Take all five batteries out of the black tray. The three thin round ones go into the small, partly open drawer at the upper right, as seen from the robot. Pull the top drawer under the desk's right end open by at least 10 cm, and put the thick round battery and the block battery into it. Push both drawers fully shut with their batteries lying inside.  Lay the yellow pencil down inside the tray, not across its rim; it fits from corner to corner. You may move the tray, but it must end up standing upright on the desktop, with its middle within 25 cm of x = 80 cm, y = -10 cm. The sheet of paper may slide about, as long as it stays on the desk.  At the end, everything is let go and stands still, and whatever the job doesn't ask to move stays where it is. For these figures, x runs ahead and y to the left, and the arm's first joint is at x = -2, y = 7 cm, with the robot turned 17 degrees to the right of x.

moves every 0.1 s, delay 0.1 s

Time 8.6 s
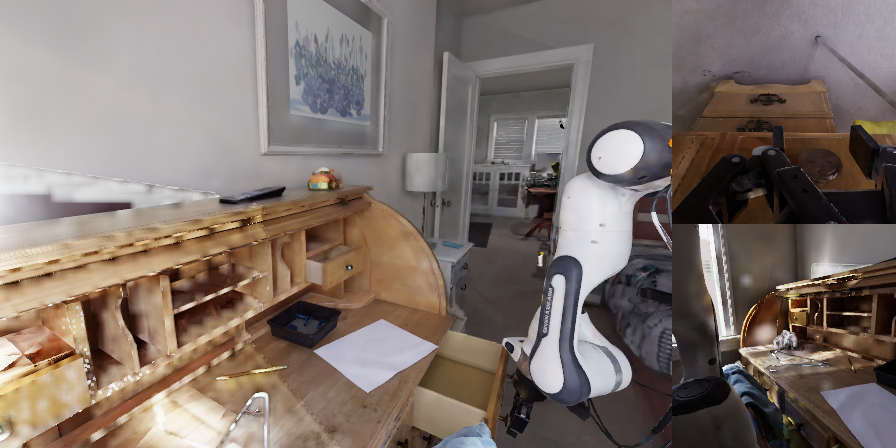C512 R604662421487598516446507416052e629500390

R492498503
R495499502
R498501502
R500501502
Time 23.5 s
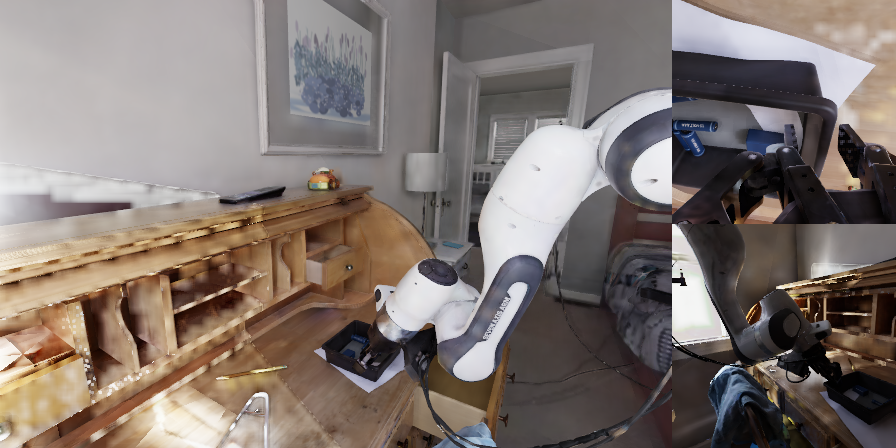C512 R511622426464583543444517419036e592495349

R499502501
R499502501
R499502501
R499501502
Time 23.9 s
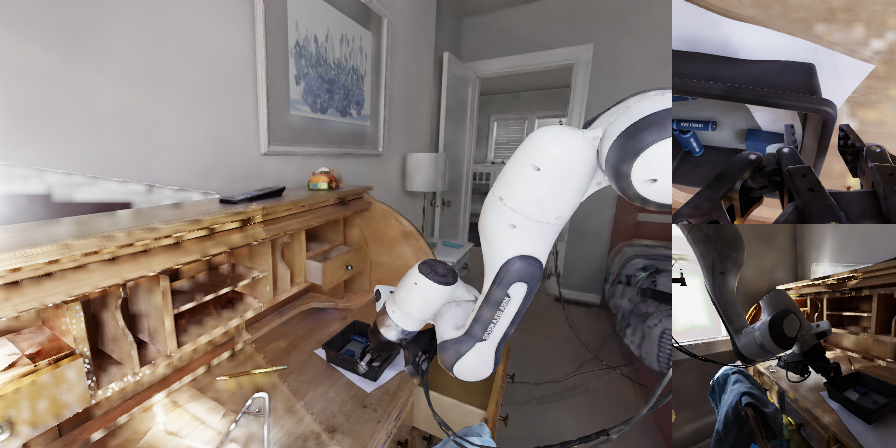C512 R511622426464583543444517419036e592495349

R499501502
R498500502
R498500501
R497500501
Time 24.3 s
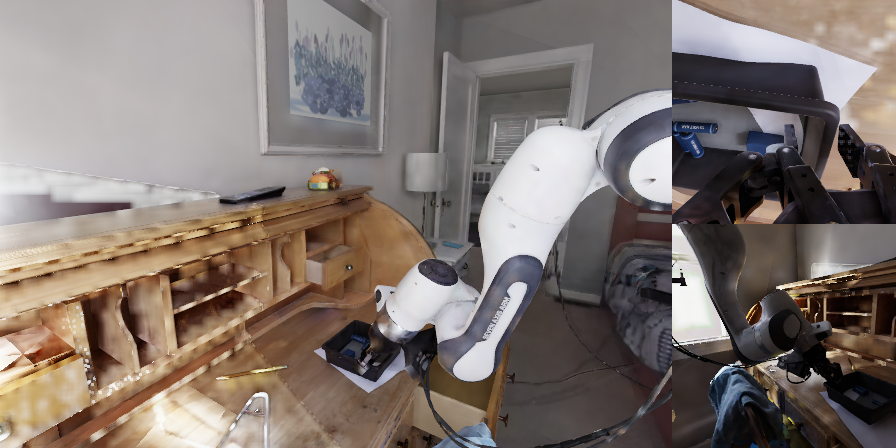C512 R511623426464583542444517419036e592495349

R498500501
hold
hold
hold
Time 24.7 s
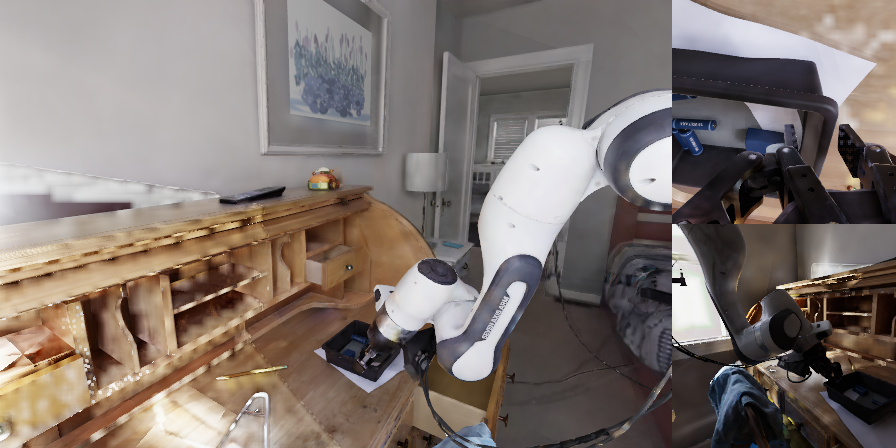C512 R510622426463583542444517419036e593495349

hold
R505490495
R510479489501499499500
R512471489501491496500
R514466489501484492500
R514472496501476488500
R513477502501479489500
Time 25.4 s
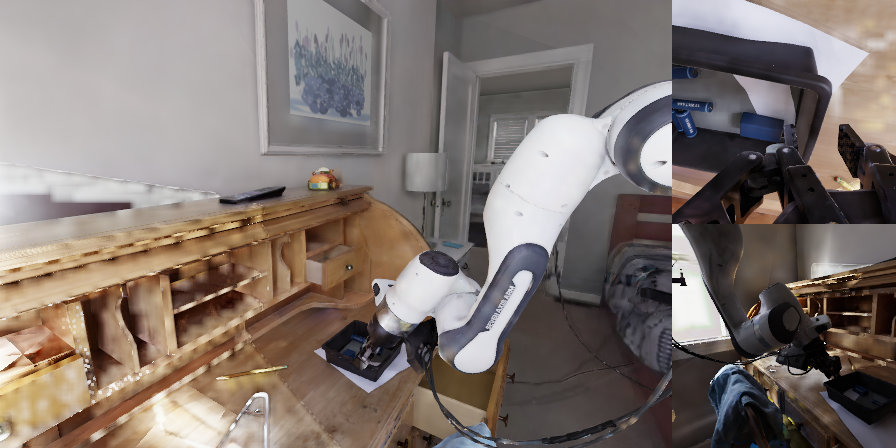C512 R510618424462584540453520414036e597491351

R510481510503473487500
R504488515504466484500
R497494516504460481500
R493497521504457481500
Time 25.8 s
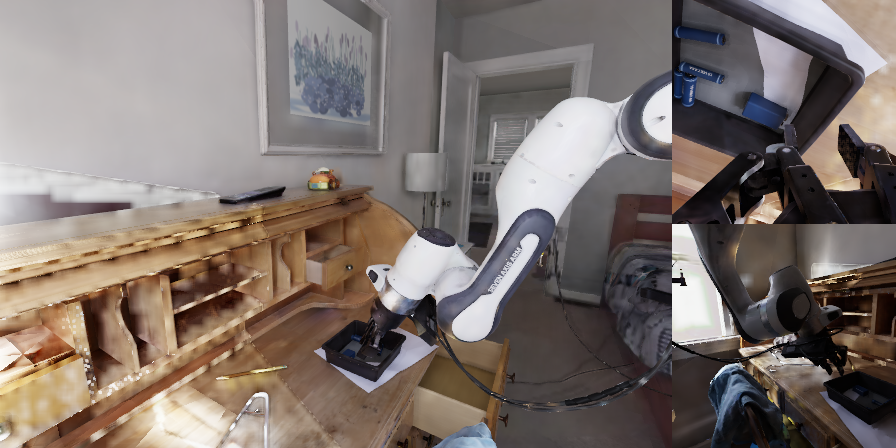C512 R512612427464588530483526405036e610487364

R490500523504457481500
R487506522502457481500
R484510520501457481500
R482512520501457481505
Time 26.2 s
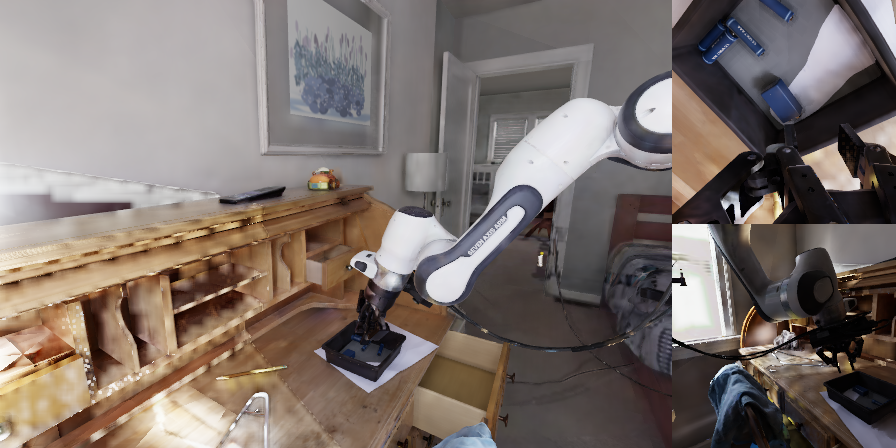C512 R512609434471594521530529409036e618490375

R482512520501458482505
R484512518500465485500
R486512515500471487500
R489511510500481491500
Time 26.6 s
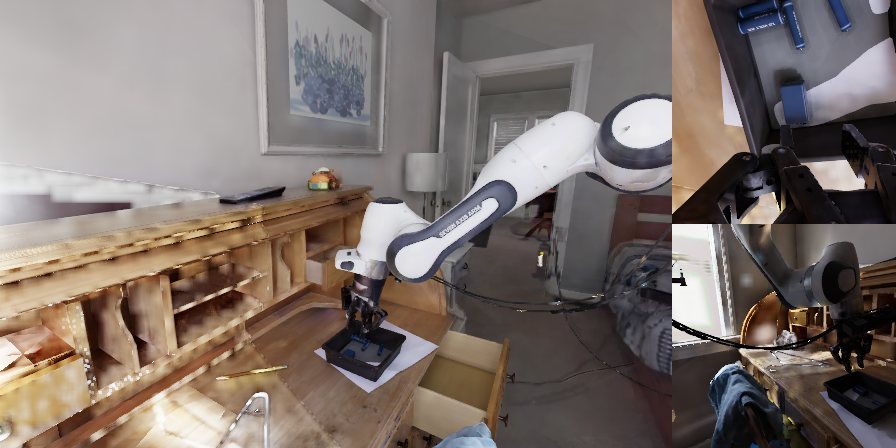C512 R509609440481597512568522430041e617497382

R492511506500489494500
R494510503501494496500
R496510501501497496500
R498509499501498497500
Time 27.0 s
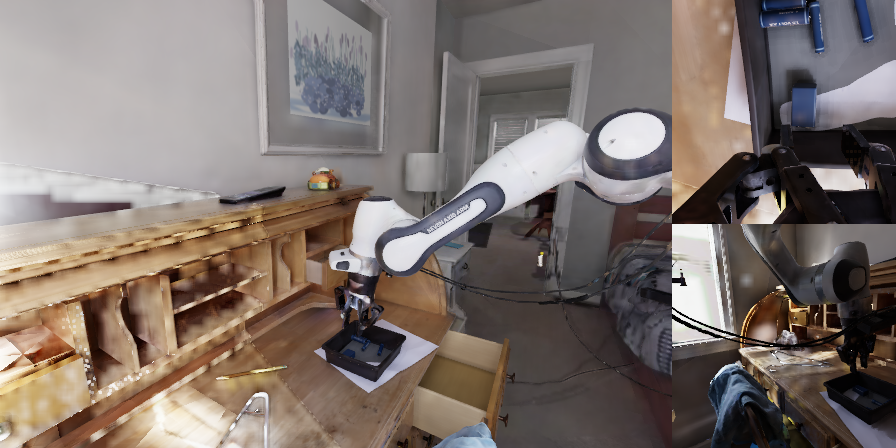C512 R507610442484598509577519439041e615502385

R498508499501499497500
R499508499501499497500
R499507499501500497500
R499505500
